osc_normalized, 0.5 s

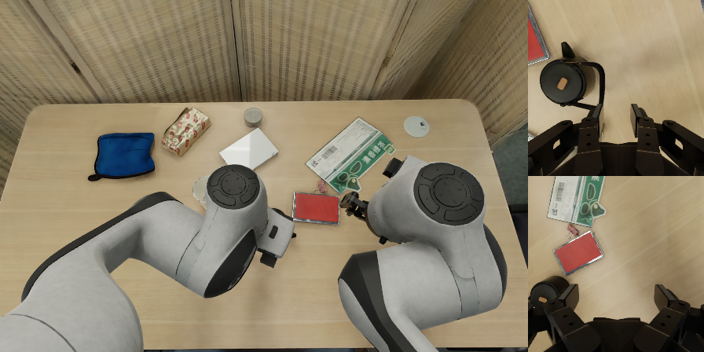R 381 -243 227, 20 -6 -98, -58 -81 -7, 85. L 371 5 144, 1 0 -100, -90 44 -1, 32. Camera 189 -30 880, 42 -1 -91, -5 -100 -1

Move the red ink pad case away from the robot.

[0.128, 0.019, -0.172, 0.003, -0.122, 0.526, -1.00, 0.015, -0.081, -0.058, -0.002, -0.004, -0.037, 0.24]
